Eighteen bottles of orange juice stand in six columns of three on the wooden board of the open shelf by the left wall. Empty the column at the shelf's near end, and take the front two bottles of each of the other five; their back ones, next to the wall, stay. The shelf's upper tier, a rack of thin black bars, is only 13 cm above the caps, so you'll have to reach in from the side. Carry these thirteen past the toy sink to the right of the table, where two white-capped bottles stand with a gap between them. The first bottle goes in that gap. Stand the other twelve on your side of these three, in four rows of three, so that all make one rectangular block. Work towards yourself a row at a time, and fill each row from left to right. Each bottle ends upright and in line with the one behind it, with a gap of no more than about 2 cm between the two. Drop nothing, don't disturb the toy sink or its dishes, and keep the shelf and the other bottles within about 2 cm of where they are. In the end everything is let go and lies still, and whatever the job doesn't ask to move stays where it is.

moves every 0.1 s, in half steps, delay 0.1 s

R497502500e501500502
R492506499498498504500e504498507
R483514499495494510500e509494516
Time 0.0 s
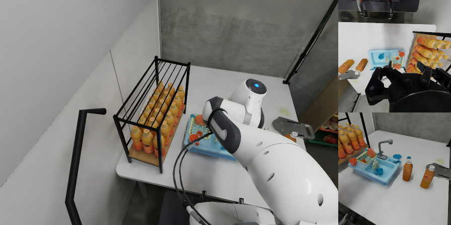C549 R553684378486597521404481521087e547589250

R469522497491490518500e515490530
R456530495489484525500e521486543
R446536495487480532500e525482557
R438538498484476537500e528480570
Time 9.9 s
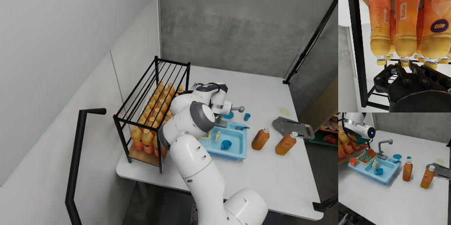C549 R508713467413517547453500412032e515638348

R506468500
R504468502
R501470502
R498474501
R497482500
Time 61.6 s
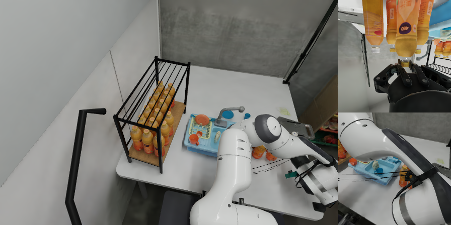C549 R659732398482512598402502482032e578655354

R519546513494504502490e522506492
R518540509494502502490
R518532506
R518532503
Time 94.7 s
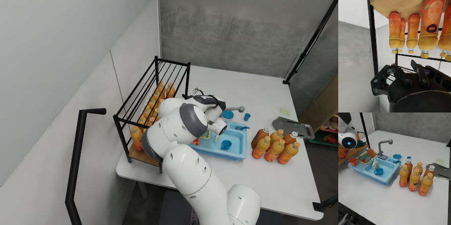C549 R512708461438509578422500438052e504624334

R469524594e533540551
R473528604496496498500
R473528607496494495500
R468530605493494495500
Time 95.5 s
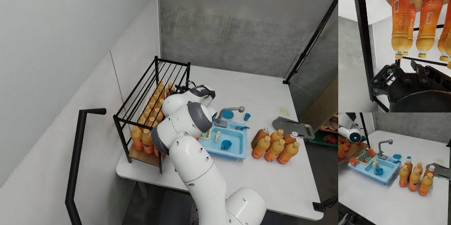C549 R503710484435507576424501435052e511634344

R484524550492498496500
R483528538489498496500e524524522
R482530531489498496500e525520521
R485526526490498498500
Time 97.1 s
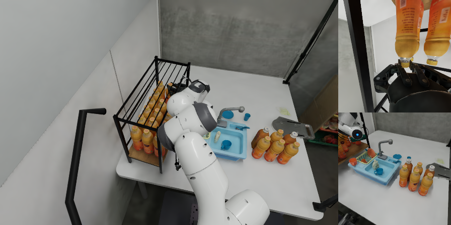C549 R499713493435510575425500434032e516639349

R499500498500500500468
R499500498500500500468
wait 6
R499484496
R500468494
R500468494e510470494
R502468496e510470494
R503468495
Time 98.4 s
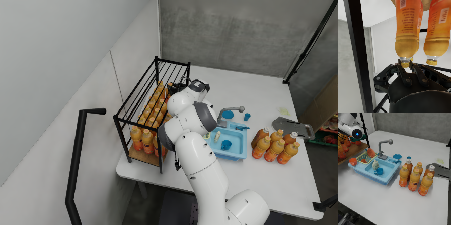C549 R499713493434512574425500434032e516639349

R505468496
R506468498
R506468498
R506468498
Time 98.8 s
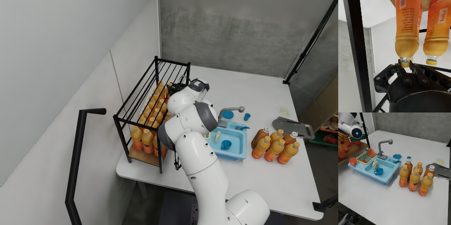C549 R499713492434513574425500434032e516638349

R506470498
R504474499
R502484499
R499494498
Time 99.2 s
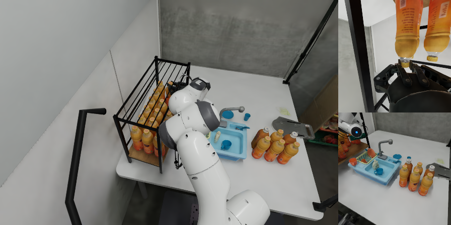C549 R500709492435511575424499435032e517636348

hold
R497504500
R498504501
hold
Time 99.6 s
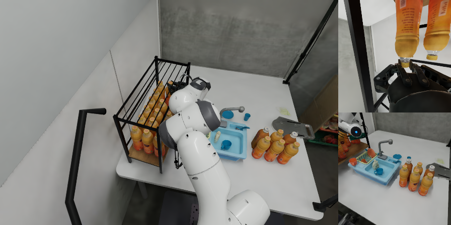C549 R499709492435511575424499435032e517635348

hold
hold
R526478478
R552456453
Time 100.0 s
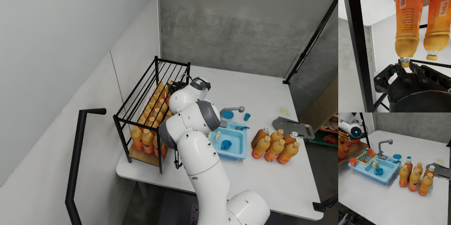C549 R500709491435511575425500434032e518633347

R569442436500502500490
R574432427
R568432422
R544446434
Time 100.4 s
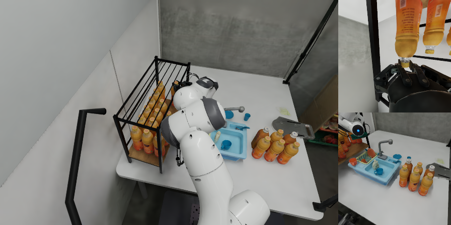C549 R511702485436511576424500435032e520626345

R541454431500504503490
R543458430
R552456425500504500490
R545460438
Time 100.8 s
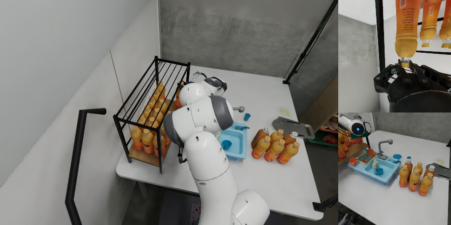C549 R518698477437511577423500437032e523618340

R549458437500504500490
R555460435501504502490
R563462429501506502490
R550466442
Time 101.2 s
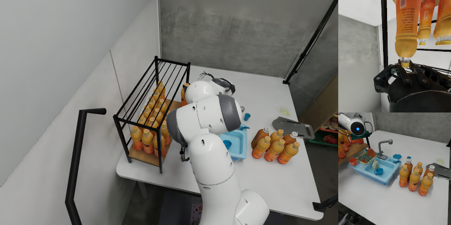C549 R526695469439512578421500438032e526611336

R553468439
R556468437501504502490
R565470432503506500490
R553470445504506502490
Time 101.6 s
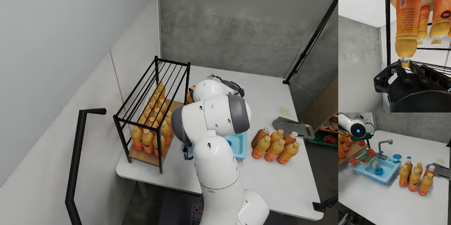C549 R535694461441513580420500440032e529606332

R556468442504506502490
R559470442504506502490
R569470436504506502490
R560470450504506502490
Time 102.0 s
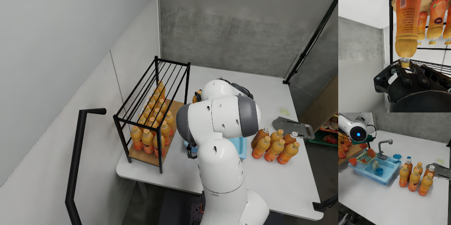C549 R544695451444513582418500443032e533602328

R563470447504506502490
R565468447504508502490
R576468441505508503490
R565466453505508503490
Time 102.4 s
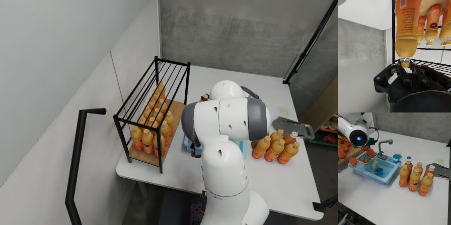C549 R553695443446514583416500446032e536599324

R569468452505508503490
R574468451507508502490
R583470446507508502490
R572468458507508502490
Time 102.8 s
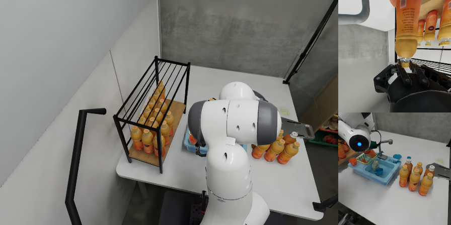C549 R562696435449513585414499449032e540597322

R576470457507510502490
R578472455507510502490e522486479
R584474450507510502490e521488482
R571474461507508502490
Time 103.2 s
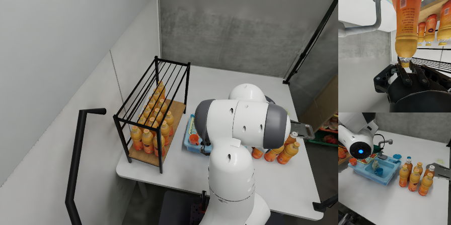C549 R571696428453513587412499452032e543595320

R576476460506510500490
R580478458506510500490
R589480454506512500490
R578476463506510500490
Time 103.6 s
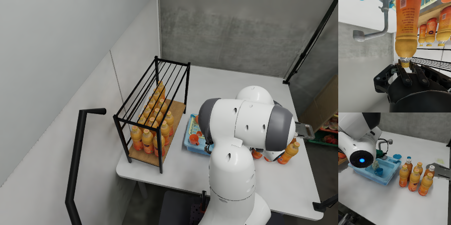C549 R580698420457513589410499456032e546595320

R583478462507512499490e511502504
R584480460507512499490e508506512
R593486455507512499490
R581488466504510499490
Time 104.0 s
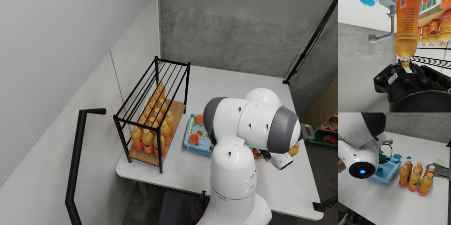C549 R588697414461511591408498461032e548595321

R584492463503510497490
R587490460503510497490
R595490454505512496490
R583488462505510496490e508518528
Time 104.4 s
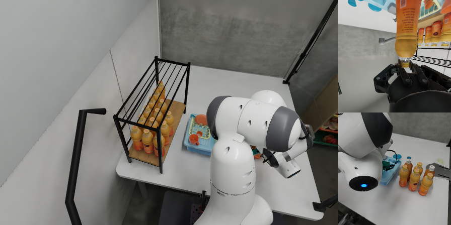C549 R599700407467511594406498467032e550597323

R586490459502510496490e509522532
R587494458502510496490
R593498453502512496490
R580494461502510496490
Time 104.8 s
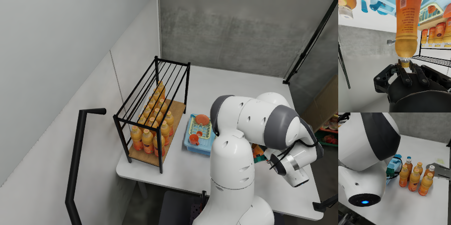C549 R608701400473511596404498473032e553600327

R583502462502510496490
R586508462503510497490e526544549
R591514459503510497490e535554557
R580512471502508496490
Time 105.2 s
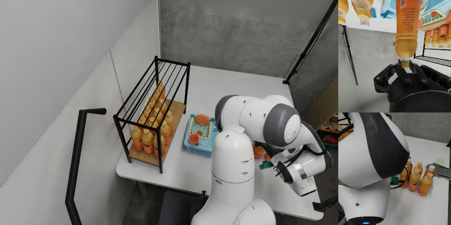C549 R617704393478511597402498478032e558604331

R584526479500510494490
R586536487502510496490
R589546488502510496490
R579536491502508496490e536574556
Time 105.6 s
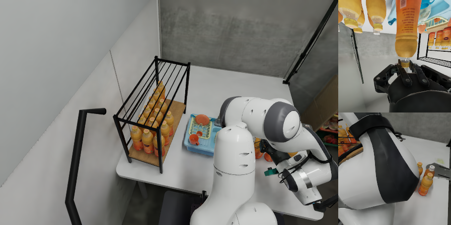C549 R625711389483511598401498483032e563611337

R574546492502506496490e536584558
R568556497502506496490
R565572500502504496490
R555558500
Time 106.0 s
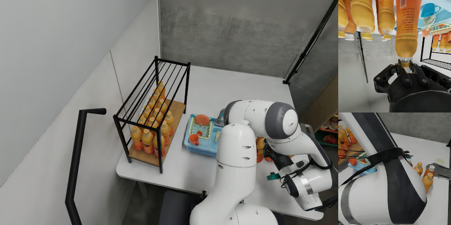C549 R631719387487511598401498487032e568619342

R552560500e532594547
R548558504e526592543
R544558505
R536556506
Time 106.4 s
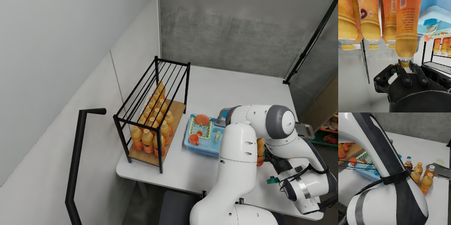C549 R634730387487511599401499487032e573630348

R532546504
R532534504e506568526
R531522503e499562524
R528516502
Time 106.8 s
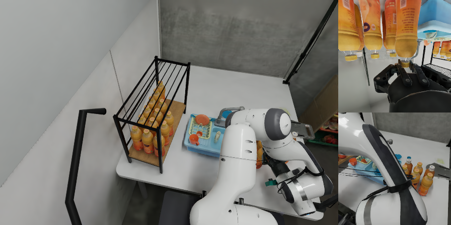C549 R636737387487511599401500487032e575638351

R524516503
R522512505
R522510505e491546518
R522510505e489546517
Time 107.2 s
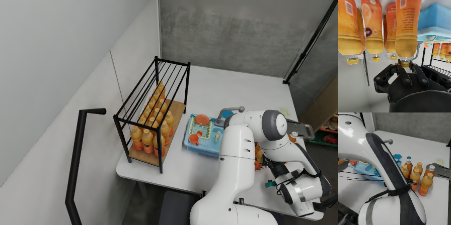C549 R636740387487511599401500487032e575642352

R524506503
R519506504
R518506506
R518506506
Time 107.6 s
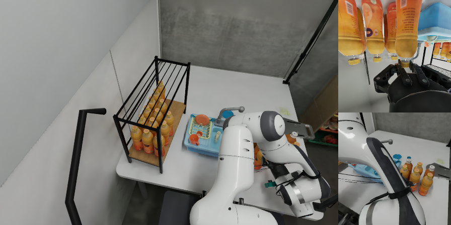C549 R636740387487509599401500487032e575645353

R517506504
R517506504
R515506503
R511506501
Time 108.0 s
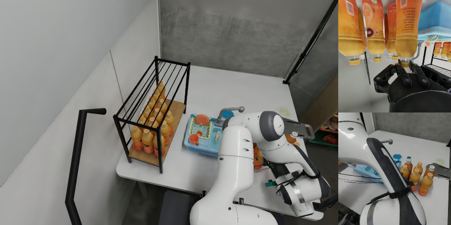C549 R638740388487509599401500487032e575646353

R509506498
R505506496
R503506495
R503506495
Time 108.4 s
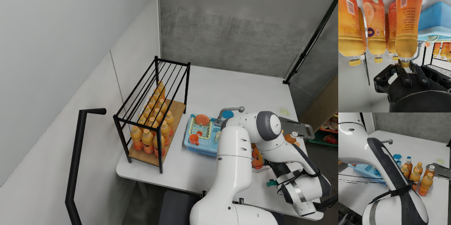C549 R638740388486510599401500486032e574647354

R503506495
R502506496
R502506496497502500520
R502506496497502500520
R502506496497502500520
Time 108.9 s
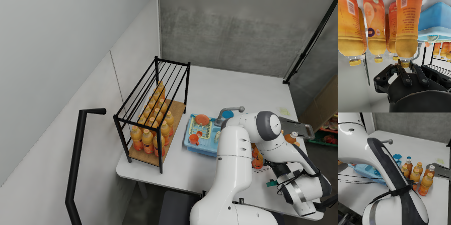C549 R639740388486510599401500486038e574648354

R499504498500502500514
R496500501500502500505
R494498502
R495498504
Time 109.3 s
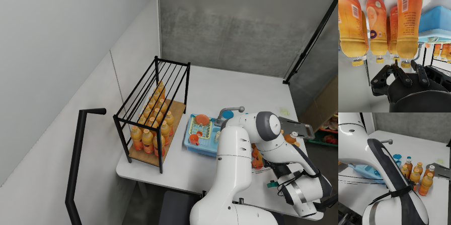C549 R639741387487511599401500487052e574648354

R494496505
R494496505
R495496504
R497494503
R497494503
R499470480
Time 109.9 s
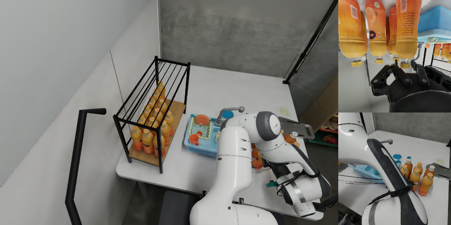C549 R639741387488511599401500488052e574647354

R501446457502504499500
R491428442500508500500
R477416436501508502500e461450497
R464430452501506502500e456460501
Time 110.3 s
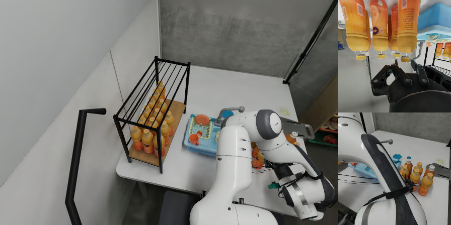C549 R639733380494511599400501493052e571642354

R459448467503504503500
R462466483
R470472489503500503500
R479474491e471500506
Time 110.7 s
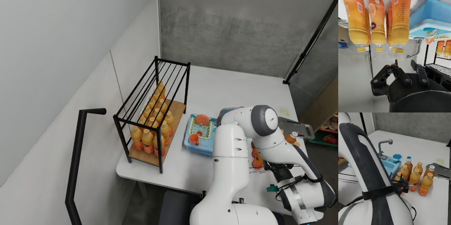C549 R634730377496512599400500496052e567638353

R485472492503502500500e474500506
R486472493
R490474495
R496476498
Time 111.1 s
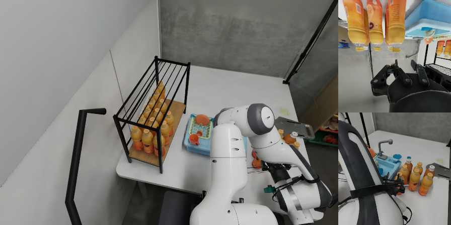C549 R631729376498513599400500498052e564637354

R503476500
R506478500
R507478502
R507478502
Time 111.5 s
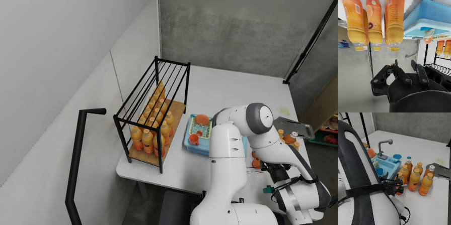C549 R631729375498512599400500498052e563637354

R504482502
R501490502
hold
hold
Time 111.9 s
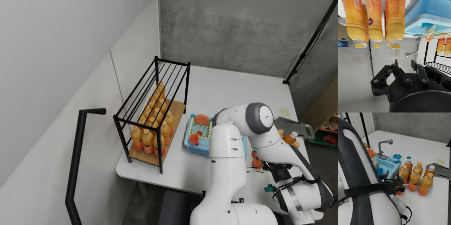C549 R631726376497510599400500497052e563636354

R500506500
R502506499
R502506499
R502506499
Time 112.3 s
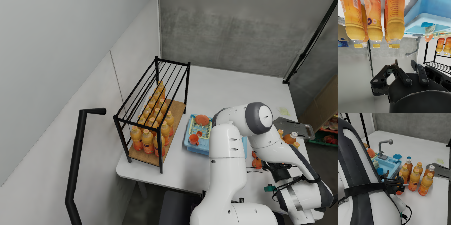C549 R631726376497510599400499497052e563637354

R502504499
hold
hold
R493498511500498500500e493500501
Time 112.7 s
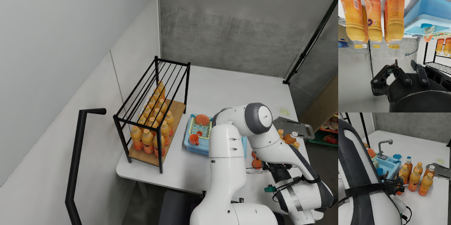C549 R631727376497511599400500497052e562637354

R468494540500488500500e474496504
R430490578501474502500e444492505
R381484619501458502500e410488505
R328478650498444501500e381482501
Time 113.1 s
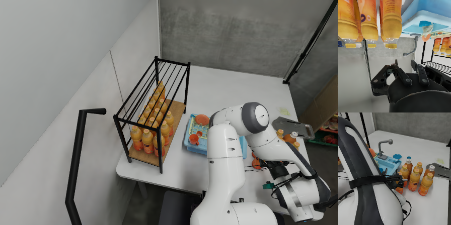C549 R624725384487509599401500487052e555637355

R280474665497432500500e356476491
R331480616496450501500e393478488
R309478609494446500500e388472476
R280476599493442498500e385468463
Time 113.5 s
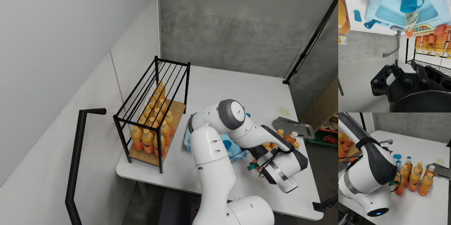C549 R589721408453509588412499452052e533636353

R233468600495430497500e371464449
R297476572495450497500e406466457
R281474557495448497500e402464446
R274472534496448495500e410462440
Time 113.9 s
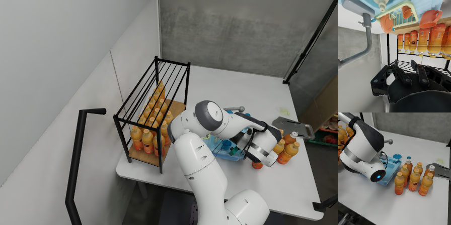C549 R552717420427510567432500426052e515635347

R260468520496444495500e413460432
R268468507498446494500e418460428
R307474498496458493500e437462435
R374482494498472494500e463466453
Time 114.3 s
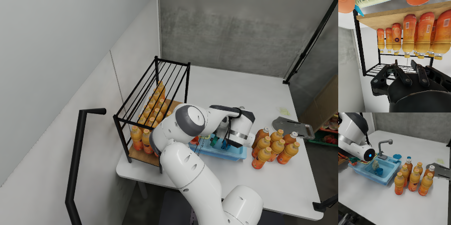C549 R519713422412512546454500411052e504634340

R442490494496488495500e492470475
R490494498
R514494501
R515494503
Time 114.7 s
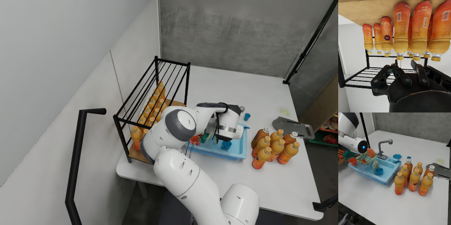C549 R511712421409514539460500408052e499632335

R513496502
R507494502
R504494502
R498496501
